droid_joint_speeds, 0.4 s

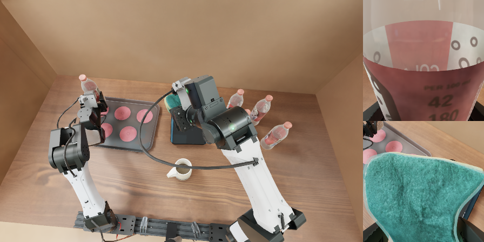R joints 36 99 126 -74 0 -1, 338 -5 393, 55 41 -72, 59 -80 -1, 58. L joints 20 130 62 68 4 2, 547 443 135, 96 29 -1, 29 -96 -2, 62. Camera 26 -20 895, 48 2 -88, 8 -100 2

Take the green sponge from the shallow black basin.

[0.00, 0.01, 0.01, -0.01, 0.00, 0.00, 0.70, 0.00, 0.00, 0.01, 0.01, 0.00, 0.01, 0.50]
